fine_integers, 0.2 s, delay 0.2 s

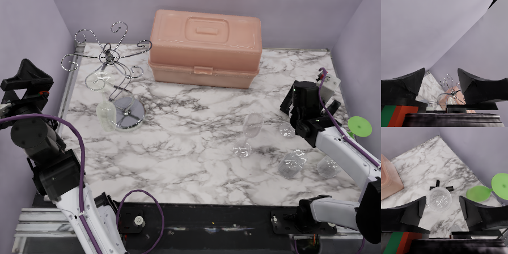R 342 -327 167, 73 -52 -45, -57 -82 2, 90. L 220 449 436, 72 64 26, 30 -62 73, 91. Camera -170 86 936, 49 -3 -87, 0 -100 3
34166,-32705,16664,23198,-7193,14168,9037,21970,44950,43637,13072,13208,24146,9122

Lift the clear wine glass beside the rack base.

34700,-32362,16426,23533,-7096,14340,9140,21964,44952,43649,13065,13206,24153,9140
